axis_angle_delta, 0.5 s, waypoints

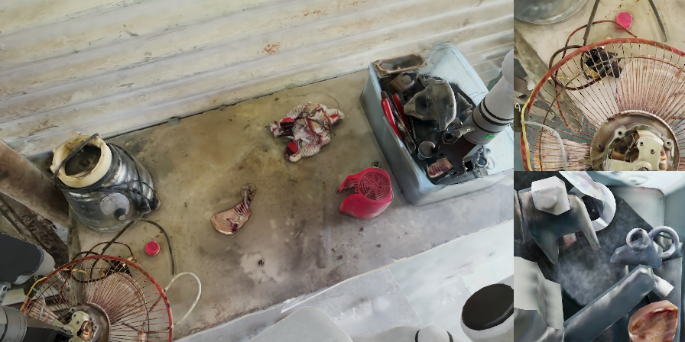R 257 -478 130, 0 0 -100, -100 9 0, 32. L 268 304 208, 1 -1 -100, -71 -71 0, 8. Camera 106 39 864, 39 -19 -90, -44 -90 0

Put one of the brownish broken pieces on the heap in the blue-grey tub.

right position: 0.0 0.0 -0.1; rotation: -0.07 0.96 -0.28 0.1; gripper: 4.7
left position: 0.0 0.0 0.0; gripper: 0.0
